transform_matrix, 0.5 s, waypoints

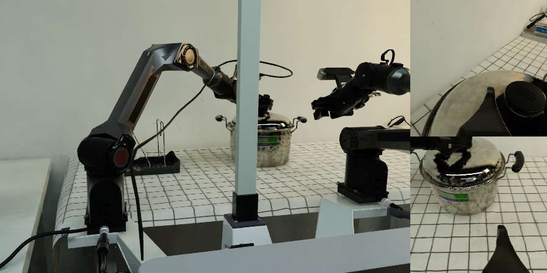R 174 -303 192, 86 -3 -51, -3 -100 0, 44. L 418 -216 192, 60 -74 -29, -78 -63 0, 57. Camera -736 299 326, 95 -26 -19, -27 -96 1
right matrix: 0.506 -0.035 0.862 0.174 -0.014 -0.999 -0.032 -0.303 0.862 0.004 -0.506 0.192; gripper: 0.044
left matrix: 0.181 -0.779 0.601 0.418 -0.231 -0.628 -0.744 -0.216 0.956 -0.004 -0.294 0.192; gripper: 0.057

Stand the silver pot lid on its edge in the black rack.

right matrix: 0.504 -0.034 0.863 0.173 -0.016 -0.999 -0.031 -0.302 0.863 0.002 -0.505 0.192
left matrix: 0.197 -0.773 0.603 0.423 -0.242 -0.635 -0.734 -0.220 0.950 -0.002 -0.312 0.187; gripper: 0.000
